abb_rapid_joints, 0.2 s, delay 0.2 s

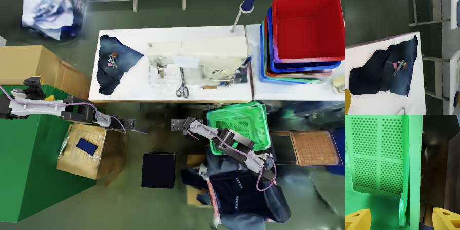R joints -123 129 86 -46 -22 -41, -171 -607 -25, 31 -22 -92, -94 -18 -28, 51. L joints 90 82 95 -89 53 -4, 132 481 326, 80 14 -58, 59 -12 80, 93. Camera -116 -205 952, 19 8 -98, 3 -100 -7
T_ROB_R: MoveAbsJ [-123.2,128.8,85.7,-45.8,-22.3,-41.4], vmax, fine, tool0;
T_ROB_R: g_MoveTo 51.0;
T_ROB_L: MoveAbsJ [90.0,82.2,94.7,-88.9,53.4,-4.0], vmax, fine, tool0;
T_ROB_L: g_MoveTo 93.0;

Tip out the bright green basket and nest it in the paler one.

T_ROB_R: MoveAbsJ [-123.3,128.4,86.4,-46.4,-22.3,-41.6], vmax, fine, tool0;
T_ROB_R: g_MoveTo 51.9;
